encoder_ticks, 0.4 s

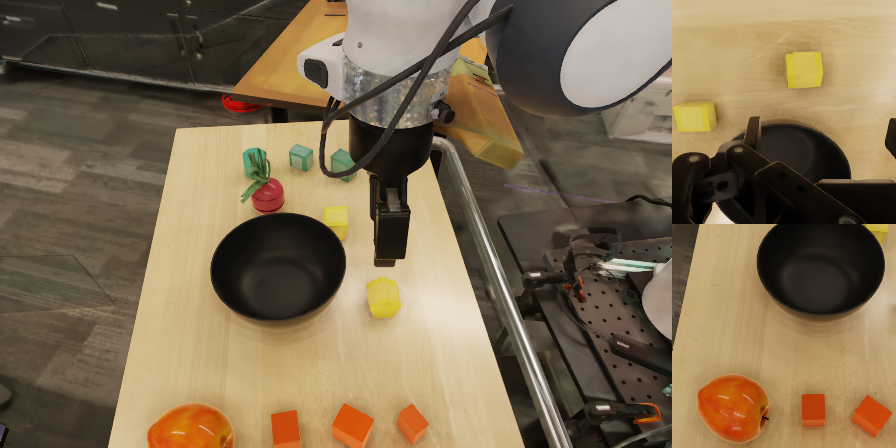R joints -10 -5 10 -127 1 122 4, 509 0 149, 0 0 -100, 9 100 0, 88. Camera 594 339 552, -7 -66 -75, -99 10 0
1935,1992,2157,605,2062,3434,2096,88

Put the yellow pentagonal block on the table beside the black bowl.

1941,1996,2152,610,2062,3431,2094,88
